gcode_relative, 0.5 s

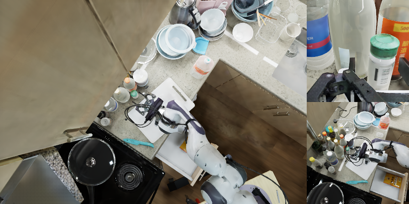R 867 207 87, 81 50 -29, 52 -86 -2, 64. Camera 702 173 1436, 7 -3 -100, -44 -90 0

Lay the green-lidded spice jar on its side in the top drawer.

G91 G1 X6.5 Y3.5 Z-2.9 A-0.1 B0.0 C0.0 S63.6
